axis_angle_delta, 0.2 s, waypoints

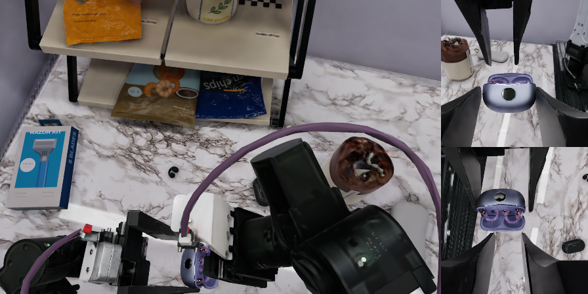R 214 5 255, -18 68 -71, 98 20 -6, 31. L 192 46 230, 20 -97 17, -98 -20 1, 63. Camera 156 -5 777, 38 10 -92, 25 -97 0

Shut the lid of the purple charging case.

right position: -0.8 -1.3 -1.6; rotation: 0.97 0.23 -0.03 4.4; gripper: 2.1
left position: 0.0 0.0 0.0; gripper: 2.2
